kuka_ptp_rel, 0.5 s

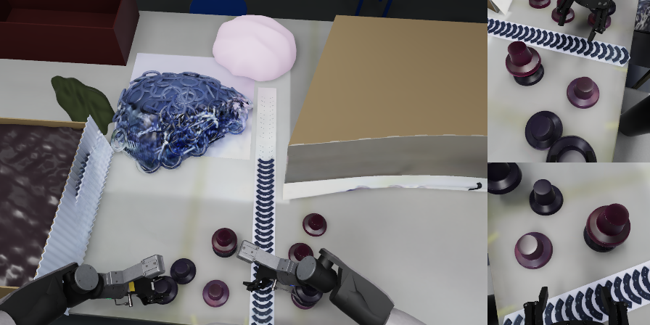R joints 29 44 -54 -119 29 60 24, 331 -8 95, 19 53 -83, 94 -33 0, 69. L joints 14 105 30 -122 -50 2 -25, 272 238 98, 19 -55 -81, -94 -33 0, 40. Camera 50 19 1222, 49 1 -87, 6 -100 2

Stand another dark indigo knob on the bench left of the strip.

R: PTP_REL {A1 2.62, A2 -3.98, A3 -7.10, A4 -0.77, A5 1.12, A6 0.62, A7 -4.23}
R: GRIP(69.6)
L: PTP_REL {A1 0.31, A2 0.04, A3 2.76, A4 3.64, A5 0.74, A6 -3.75, A7 -0.24}
L: GRIP(20.2)
